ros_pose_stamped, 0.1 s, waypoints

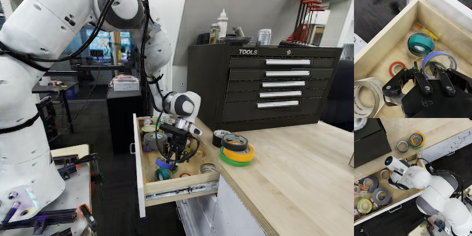R 457 41 -105, -44 -21 -87, -46 89 2, 35. Camera 181 -546 380, 43 83 -36, 89 -45 2
pose: {position: {x: 0.4574, y: 0.0408, z: -0.1051}, orientation: {x: 0.229, y: -0.940, z: 0.052, w: 0.247}}
gripper: {position: 0.0351}

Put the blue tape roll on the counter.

pose: {position: {x: 0.4601, y: 0.0409, z: -0.1062}, orientation: {x: 0.229, y: -0.940, z: 0.048, w: 0.247}}
gripper: {position: 0.0000}
